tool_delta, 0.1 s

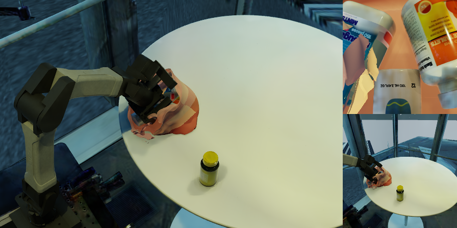R -70 1071 917, 36 83 42, 58 14 -80, 61. Camera 1093, 1 76 65, 100 -1 0

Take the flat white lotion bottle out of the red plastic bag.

R506499499500502499501
